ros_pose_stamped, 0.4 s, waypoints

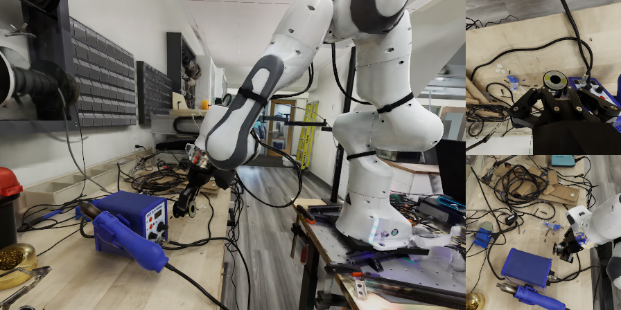R 571 21 72, 34 -7 -94, 15 99 -2, 39. Camera 417 566 361, 2 -98 -19, -100 -3 5
pose: {position: {x: 0.5714, y: 0.0210, z: 0.0720}, orientation: {x: 0.075, y: 0.982, z: -0.021, w: 0.172}}
gripper: {position: 0.0393}

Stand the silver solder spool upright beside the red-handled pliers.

pose: {position: {x: 0.5107, y: 0.0699, z: 0.1049}, orientation: {x: 0.219, y: 0.975, z: -0.006, w: 0.045}}
gripper: {position: 0.0000}
